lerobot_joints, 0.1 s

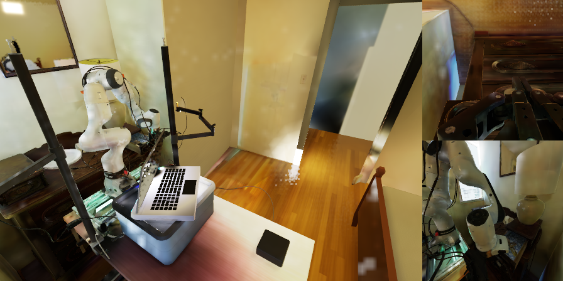R joints -31 15 -38 -146 52 153 -115, 149 -412 37, 20 2 -98, -1 100 2, 0. Camera -1014 479 856, 49 -73 -47, -83 -55 0
{"j1.pos": -30.9, "j2.pos": 15.1, "j3.pos": -38.1, "j4.pos": -146.5, "j5.pos": 51.6, "j6.pos": 153.0, "j7.pos": -115.0, "grip.pos": 0}

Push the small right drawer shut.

{"j1.pos": -29.3, "j2.pos": 16.8, "j3.pos": -35.3, "j4.pos": -144.0, "j5.pos": 53.3, "j6.pos": 154.2, "j7.pos": -111.9, "grip.pos": 0}
